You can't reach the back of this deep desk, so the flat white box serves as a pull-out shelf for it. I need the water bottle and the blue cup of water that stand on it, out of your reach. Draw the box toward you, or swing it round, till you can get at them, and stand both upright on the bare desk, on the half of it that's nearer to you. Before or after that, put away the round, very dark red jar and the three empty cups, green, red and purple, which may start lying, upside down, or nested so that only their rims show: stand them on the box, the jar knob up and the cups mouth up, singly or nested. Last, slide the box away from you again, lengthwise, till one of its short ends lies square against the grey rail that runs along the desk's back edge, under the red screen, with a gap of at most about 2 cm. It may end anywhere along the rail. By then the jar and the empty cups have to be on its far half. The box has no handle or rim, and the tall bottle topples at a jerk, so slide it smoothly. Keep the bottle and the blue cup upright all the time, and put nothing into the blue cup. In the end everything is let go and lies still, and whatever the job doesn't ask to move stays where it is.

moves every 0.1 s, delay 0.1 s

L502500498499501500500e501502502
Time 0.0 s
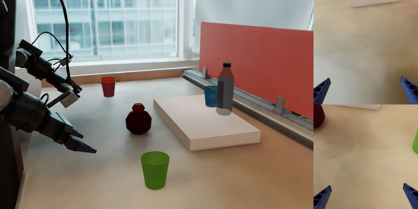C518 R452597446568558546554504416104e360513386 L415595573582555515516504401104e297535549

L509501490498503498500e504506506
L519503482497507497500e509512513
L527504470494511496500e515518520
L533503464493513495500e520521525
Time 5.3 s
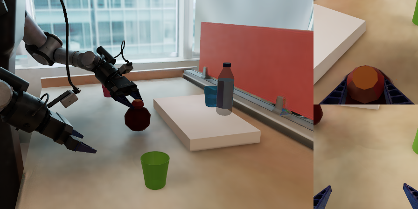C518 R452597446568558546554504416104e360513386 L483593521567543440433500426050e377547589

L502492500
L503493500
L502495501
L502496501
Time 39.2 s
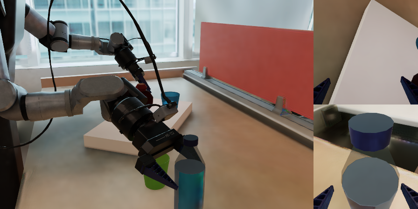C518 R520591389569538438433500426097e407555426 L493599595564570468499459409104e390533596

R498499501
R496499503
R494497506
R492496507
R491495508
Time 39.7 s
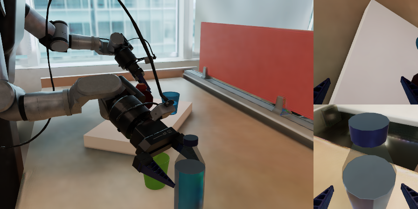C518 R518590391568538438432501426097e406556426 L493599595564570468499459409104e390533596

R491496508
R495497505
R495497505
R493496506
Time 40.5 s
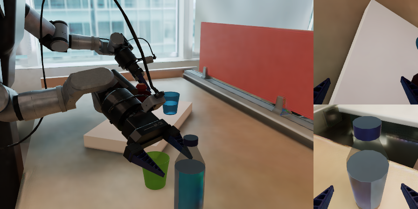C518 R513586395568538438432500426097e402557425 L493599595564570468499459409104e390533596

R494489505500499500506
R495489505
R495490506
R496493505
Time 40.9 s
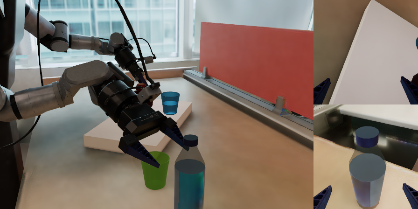C518 R511582397569537438433500426103e400557425 L493599595564570468499459409104e390533596

R497495503
R498498502
hold
hold
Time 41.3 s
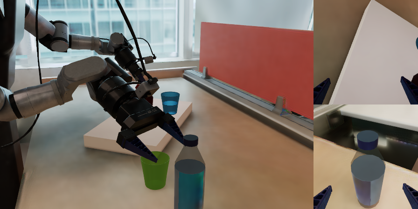C518 R510580398569537438433501426103e400557425 L493599595564570468499459409104e390533596

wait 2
L501499499e500500500
L505497496503501500500e502498500
L510493490505501501500e505495500
L516487485507502501500e508492500
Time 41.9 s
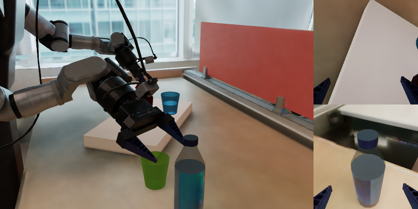C518 R509580398569538438433500426103e400557425 L494598594564571470499461408104e391533595

L519484481509503500500e511489499
L521482476510503499500e511488499
L520481472511504498500e512486499
L519480467512504497500e513484499
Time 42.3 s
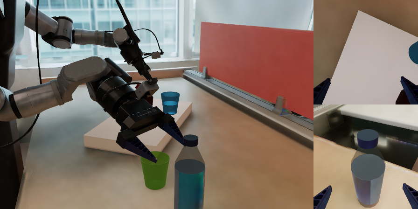C518 R509580398569538438433500426103e400557425 L501592585563574477497473404104e395528595

L517482465512504497500e513483499
L513484461511505496500e513482498
L508486461509505495500e511482499
L503491461508506495500e510483500
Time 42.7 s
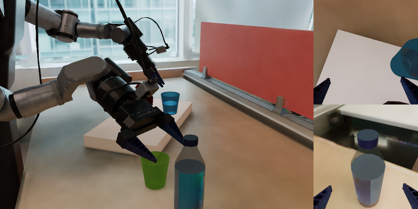C518 R509580398569538438433500426103e400557425 L508586572565574485493487401104e400522594

L498495463507506496500e509483499
L494498467506506497500e508484499
L491501472504506497500e506485500
L489503477503505498500e505487500
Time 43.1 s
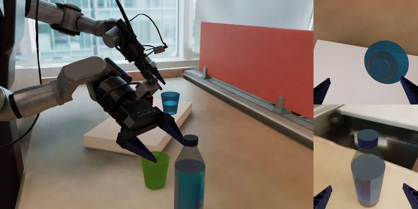C518 R509580398569538438433500426103e400557425 L507583555569571487484497401104e404515594

L489505483503504499500e504489500
L492504487502503500500e503492500
L494503494e501495500
L498500499e500498501
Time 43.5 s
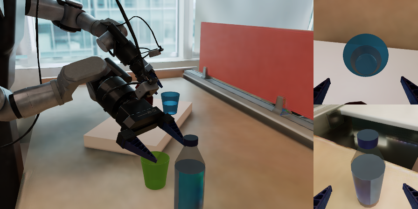C518 R509580398569538438433500426103e400557425 L503585548569571486480500402104e405511594

hold
L500499502
L500499502
L501499502
hold
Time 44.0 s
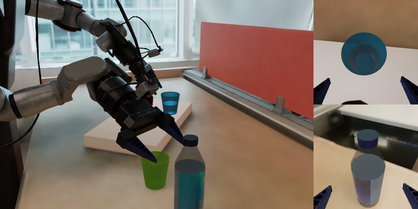C518 R509580398569538438433500426103e400557425 L503585548569571486479500402104e405511594

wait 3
L502502500
L504504499
L507508497
L509510498
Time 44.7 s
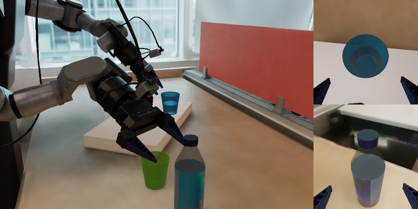C518 R509580398569538438433500426103e400557425 L504585548569571486480500402104e406511593

L510511499
L510511499
L509512498
L509512499
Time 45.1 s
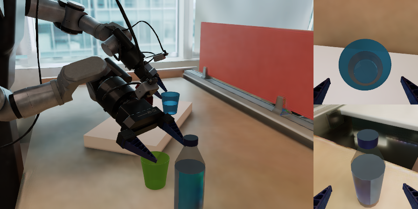C518 R509580398569538438433500426103e400557425 L509590547569571485479500402104e408514588

L509512499
L509511499
L509511499
L509511499
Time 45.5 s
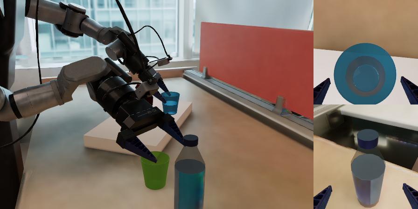C518 R509580398569538438433500426103e400557425 L512594546569571485479500402104e411516583

L507509499
L505507500
L503504500500500500460
L500502500500500500460
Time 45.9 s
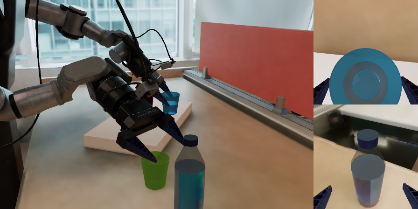C518 R509580398569538438433500426103e400557425 L516597546569571486480500402097e412518578

L499502499500501500466
L499502499500501500482
L499502501500500500482
L499502501500500500482
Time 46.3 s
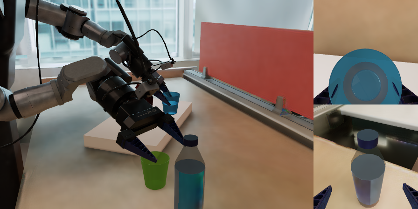C518 R509580398569538438433500426103e400557425 L516597546569570485479500402074e412518578

L499500500
L499498500
L499493500
L500488500
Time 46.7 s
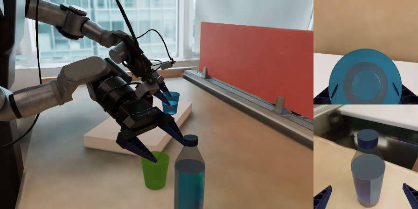C518 R509580398569538438433500426103e400557425 L516597546569571485479500402074e412518578

L502485499
L502484498
L502487498
L502490498
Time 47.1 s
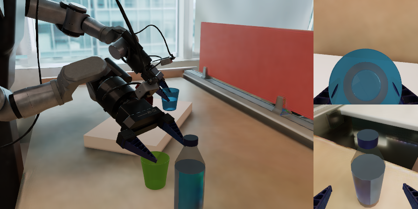C518 R509580398569538438433500426103e400557425 L515592546569571485479500402074e412515580

L501495498
L501496498
L502497499
L502497499
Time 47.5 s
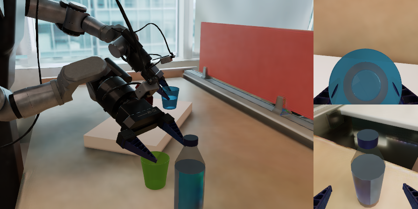C518 R509580398569538438433500426103e400557425 L515591546569571485479500402074e412514581

L502497499
L502497499
L501498499
L501498499
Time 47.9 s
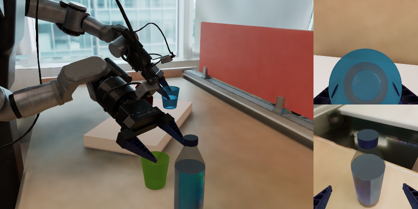C518 R509580398569538438433500426103e400557425 L515591546569571485479500402074e412514581

hold
hold
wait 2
L500500502500499500490e500501500
L501499507499496500490e498503501
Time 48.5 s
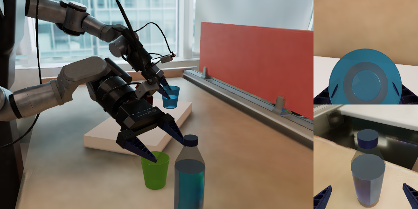C518 R509580398569538438433500426103e400557425 L516590546569570485479500402074e412514581

L502500516498493500490e496507504
L503500527497490500490e493510506
L504499539496485500490e491512508
L503500552496481500490e488514510
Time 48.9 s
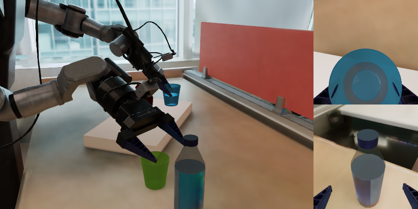C518 R509580398569538438433500426103e400557425 L517589553571570491490497401074e410517583

L499502563495478500490e486517512
L492505576495475500490e483518514
L484507588496472500490e480518515
L473510598496469501490e479518514
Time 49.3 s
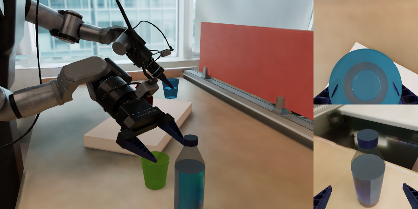C518 R509580398569538438433500426103e400557425 L516589581572569510523490403074e404524587

L461514606497467502490e477518514
L447517611498465503490e475517514
L433518610498464503490e473516514
L420518607499464503490e472515513
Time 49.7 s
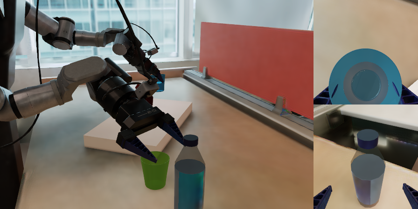C518 R509580398569538438433500426103e400557425 L502593620561570537561488422074e396530592

L410518599500465504490e472514512
L403516588501466505490e473512511
L401513576501468505490e474510509
L405510563502472505490e476508508
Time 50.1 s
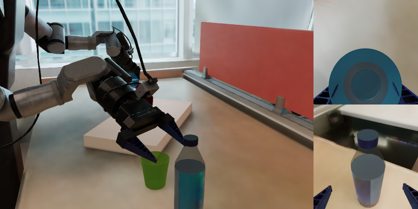C518 R509580398569538438433500426103e400557425 L462600666527572564594493468074e384536598

L414507549502475504490e478506507
L427505536502480503490e482505505
L445503524501486503490e487503503
L467502513501491502490e493501502
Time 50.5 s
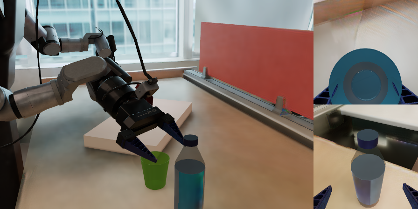C518 R509580398569538438433500426103e400557425 L429602685501571570600499500074e376538600

L487500506501496501490e498500501
L495501501
L497501500
L498501500
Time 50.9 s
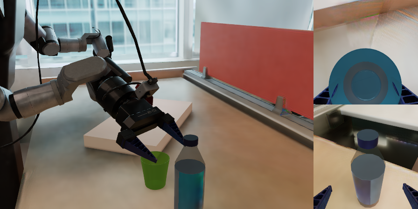C518 R509580398569538438433500426103e400557425 L424602687497571571600500505074e374539601

L498500500
L498500500
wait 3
L499502500
L500504500
L500509500
L501511499
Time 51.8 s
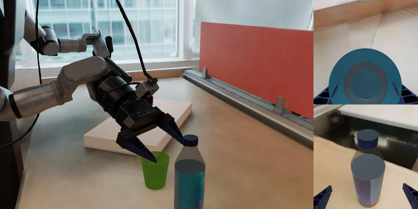C518 R509580398569538438433500426103e400557425 L423603687496570571600500505074e374539600

L501511499
L501511500
L501509500
L501507499
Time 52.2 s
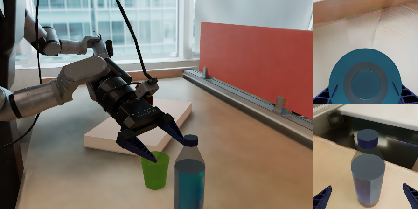C518 R509580398569538438433500426103e400557425 L423608687496570571600500505074e376539600

L501505499
L501504499
L501502499
L501502498
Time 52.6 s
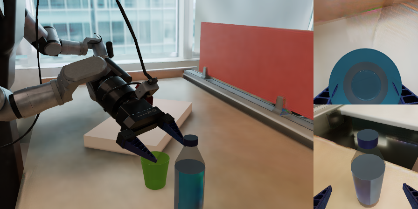C518 R509580398569538438433500426103e400557425 L423609688496570571600500505074e377539599

L501502498499500500531
L501502498499500500531
L501502499499500500523
L500501499500500500505
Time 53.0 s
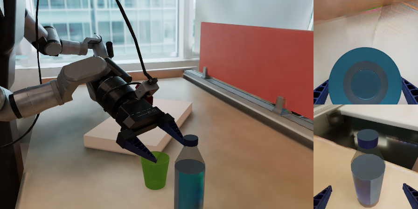C518 R509580398569538438433500426103e400557425 L423609687496571571600500506100e377538599

hold
hold
hold
L500499499
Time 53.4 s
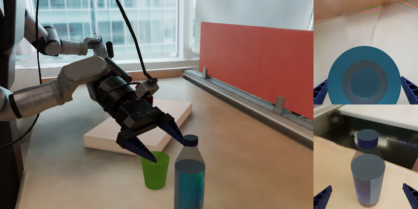C518 R509580398569538438433500426103e400557425 L423609687496571571600500505103e377539599

L500497497
L501494494
L501492491
L501491491
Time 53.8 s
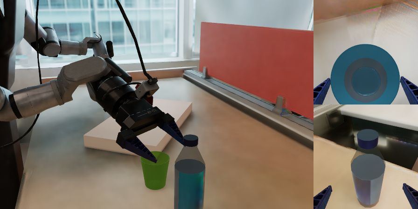C518 R509580398569538438433500426103e400557425 L423608686496571571600501506103e376539599

L501490491
L501490491
L502491491
L501490493
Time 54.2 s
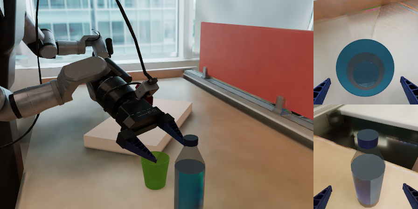C518 R509580398569538438433500426103e400557425 L423604682496570571600501506103e372542599

L501489494
L500487496
L500487497
L500486497
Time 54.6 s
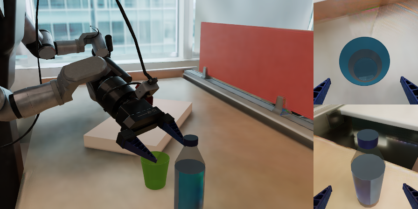C518 R509580398569538438433500426103e400557425 L424599679496571571600501505103e370542599

L500487496
L500489498
L500492499
L500495500
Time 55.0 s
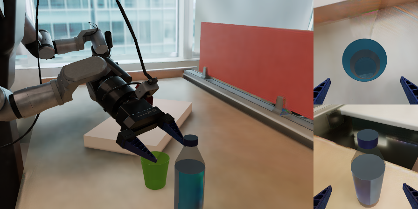C518 R509580398569538438433500426103e400557425 L424595677496571571600500505103e369542599

L499498501
L499499502
L499498502
L499498501
hold
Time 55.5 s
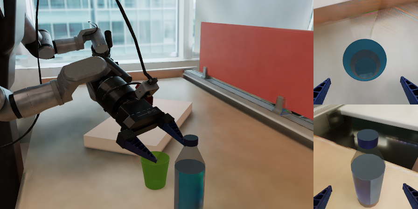C518 R509580398569538438433500426103e400557425 L424595677496571571600500505103e369542599

hold
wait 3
R501498500499499499500e500499498
R503494502496497496500e496497490
R505490506493492493500e490493479
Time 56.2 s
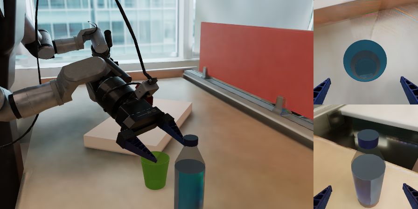C518 R510579399570536438434501425103e399557423 L424594677496571571600500505103e369542599

R503493515491486492500e484489470
R497501525492481493500e480484464
R489514537494477496500e478480462
R478528543496475499500e478476463
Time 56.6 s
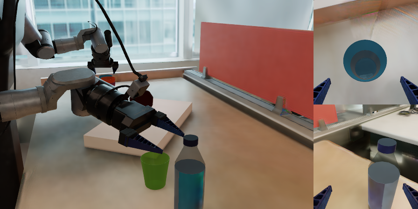C518 R511577404583522449448499414103e394553413 L424594677496571571600500505103e369542599

R465541546499474504500e479473465
R454548542502476509500e481473469
R450546535503480511500e484474475
R455538525503485511500e489479482
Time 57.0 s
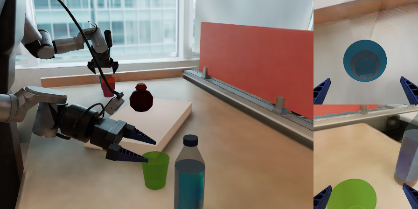C518 R495593424595526485485498401103e385541398 L424594677496571571600500505103e369542599

R470523514502491507500e494487489
R488508505501497503500e498495496
R497502502
hold
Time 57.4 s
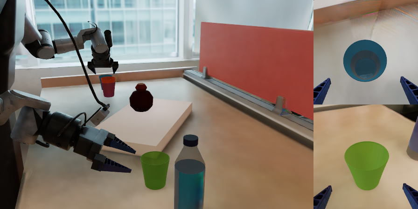C518 R485602429594535496496500400103e382536393 L424594677496571571600500505103e369542599

hold
hold
R503501500
R505501500
R509502499
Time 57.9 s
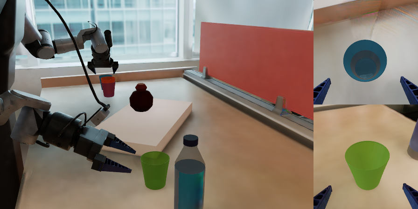C518 R486602430594535496496500400103e382536393 L424594677496571571600500505103e369542599

R512504499
R514504499
R513504499
R513503500
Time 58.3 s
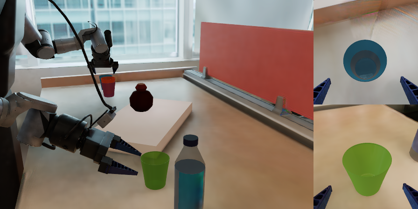C518 R490604429594535496496500400103e385538394 L424594677496571571600500505103e369542599

R513504500
R514504500
R513504499
R513504499
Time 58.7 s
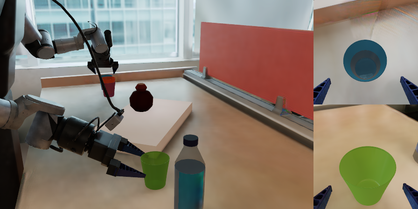C518 R495605429594535496496500400103e389540396 L424594677496571571600500505103e369542599

R513504499
R509502500
R508502500
R509503500
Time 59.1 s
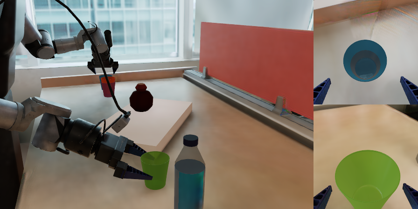C518 R499607429594535496496500400103e391541397 L424594677496571571600500505103e369542599

R508502500
R507501500
R506502500
R504501500500500500460
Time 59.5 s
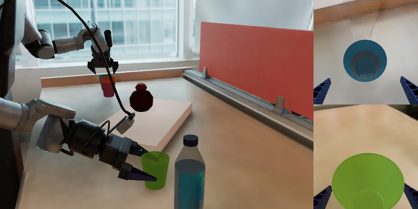C518 R502608429594535496496500400103e393542398 L424594677496571571600500505103e369542599

R502500500500500500460
R501500501500500500466
R501500501500500500484
R501500500500500500484
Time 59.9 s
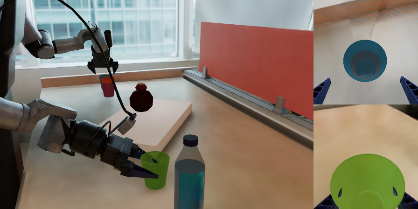C518 R502608429594535496496500400071e394542399 L424594677496571571600500505103e369542599

R500500500500500500485
R500498500
R500496500
R500491500
R500489499
